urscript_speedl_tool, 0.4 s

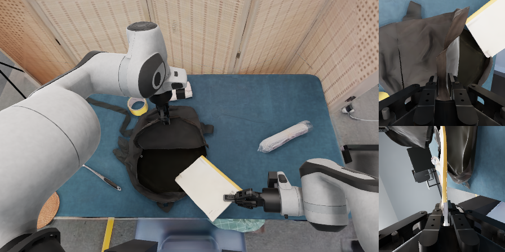R 125 728 58, -97 25 5, 22 94 -27, 5. L -89 645 319, 7 97 -23, 6 -24 -97, 15. Camera 888, -1 91 41, 100 1 0

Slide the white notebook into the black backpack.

speedl(in_tool([0.024, -0.005, 0.137, -0.03, 0.16, 0.11]), a=5) # right
rq_move(254) # right
speedl(in_tool([0.000, 0.000, 0.000, 0.00, 0.00, 0.00]), a=5) # left
rq_move(255) # left
